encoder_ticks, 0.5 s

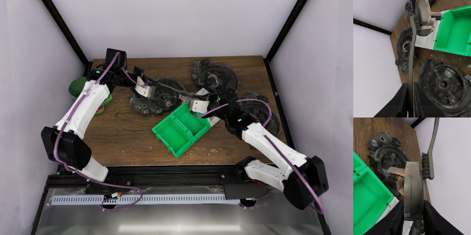R joints 27 60 38 -3 -13 -61, 296 -106 230, 69 61 -40, 62 -20 75, 22. L joints -19 93 88 -43 43 100, 356 60 284, 25 -79 -56, -58 34 -74, 6. Camera -141 -13 916, 46 -1 -89, -6 -100 -2
2359,2726,2482,2015,1900,1354,22,1826,3110,3048,1559,2535,3186,6

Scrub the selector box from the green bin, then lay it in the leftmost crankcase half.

2359,2726,2482,2014,1899,1354,0,1809,3123,3051,1554,2538,3185,0
